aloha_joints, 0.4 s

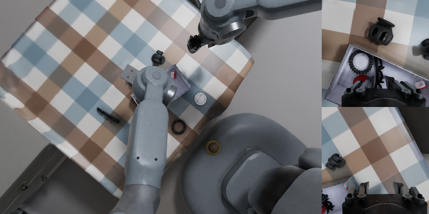R joints -8 47 -53 85 146 -14 65, 431 -203 112, 0 1 -100, -50 -86 0, 53. L joints 9 -81 61 -54 -135 23 -57, 452 -9 16, 1 -5 -100, 17 -98 5, 25. Camera 373 57 952, 4 -4 -100, -76 -65 0
[0.154, -1.420, 1.060, -0.948, -2.361, 0.397, -0.998, 0.25, -0.131, 0.824, -0.929, 1.477, 2.551, -0.239, 1.142, 0.52]

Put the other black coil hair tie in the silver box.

[0.132, -1.376, 1.042, -1.045, -2.392, 0.380, -1.063, 0.25, -0.134, 0.831, -0.931, 1.482, 2.549, -0.227, 1.146, 0.20]
